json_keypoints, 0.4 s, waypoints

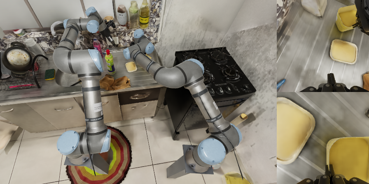R 804 17 189, 12 -10 -99, 78 -61 16, 3. L 830 255 333, 3 -41 -91, -83 -52 20, 1. Camera -193 4 1159, 56 2 -83, 6 -100 1
{"right": {"points": [789.8, 28.9, 307.5, 795.1, 23.6, 187.2, 813.0, 9.8, 190.8]}, "left": {"points": [826.2, 303.9, 442.0, 821.8, 249.3, 334.8, 838.8, 260.0, 330.6]}}

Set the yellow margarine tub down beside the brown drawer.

{"right": {"points": [789.8, 31.3, 305.8, 796.2, 25.3, 185.7, 812.1, 13.1, 188.8]}, "left": {"points": [826.3, 304.1, 442.0, 821.9, 249.5, 334.7, 838.5, 260.0, 330.6]}}
